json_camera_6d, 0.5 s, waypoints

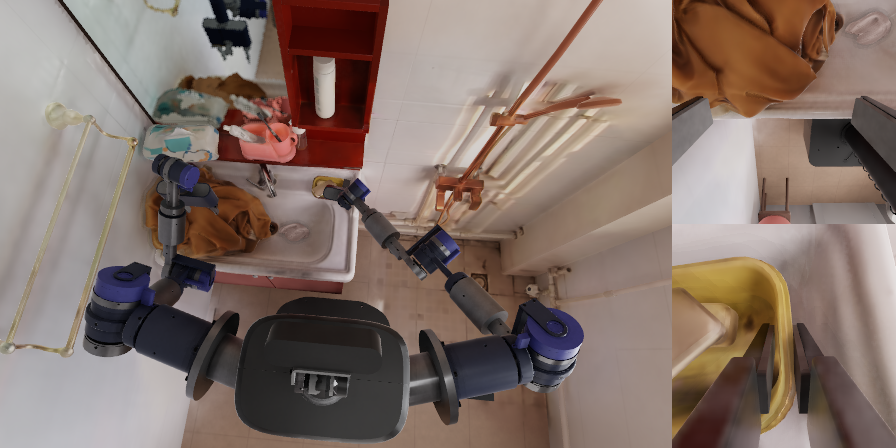R 33 -141 1564, 1 -23 97, 97 23 4, 10. L -454 -47 1255, 0 35 94, 100 8 -3, 90. Camera 1198, 1 -33 -94
{"right": {"position": [0.033, -0.141, 1.564], "rotation": [0.233, -0.947, -0.222, 0.972, 0.230, 0.041], "gripper": 0.010}, "left": {"position": [-0.454, -0.047, 1.255], "rotation": [0.081, -0.934, 0.349, 0.997, 0.076, -0.028], "gripper": 0.090}}

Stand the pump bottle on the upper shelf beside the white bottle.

{"right": {"position": [0.033, -0.141, 1.565], "rotation": [0.233, -0.947, -0.222, 0.972, 0.229, 0.041], "gripper": 0.028}, "left": {"position": [-0.454, -0.049, 1.254], "rotation": [0.081, -0.934, 0.348, 0.997, 0.076, -0.029], "gripper": 0.090}}
